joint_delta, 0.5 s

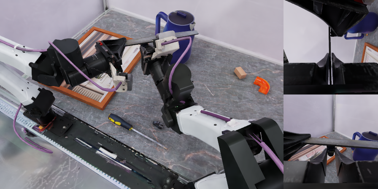R joints 52 75 33 58 2 -1, 257 24 284, 61 75 27, 78 -63 0, 19. L joints -73 55 33 23 -48 91, 224 80 301, 90 -43 0, 0 0 -100, 5. Camera -205 -227 716, 54 31 -78, 50 -87 0

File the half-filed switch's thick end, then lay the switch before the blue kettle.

R432493493509469558481 L499500500501505499495
